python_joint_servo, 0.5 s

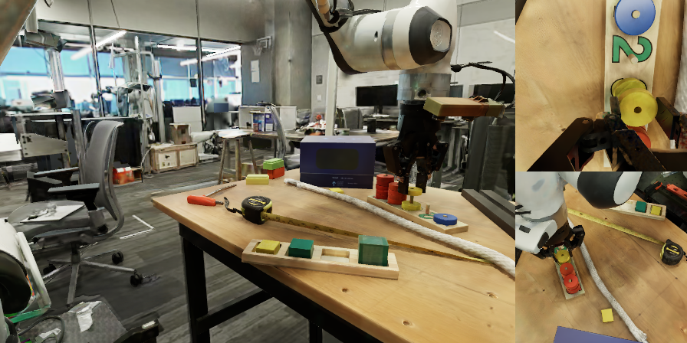R joints -7 35 7 -87 -3 121 -68, 702 -13 56, -1 1 -100, -93 37 1, 36. Camera 63 -305 233, 62 75 -21, 77 -64 -2
arm.servo_j([-0.115, 0.617, 0.116, -1.514, -0.050, 2.106, -1.193])
arm.gripper.move(0.036)

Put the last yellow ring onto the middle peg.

arm.servo_j([-0.113, 0.629, 0.113, -1.513, -0.051, 2.126, -1.191])
arm.gripper.move(0.000)
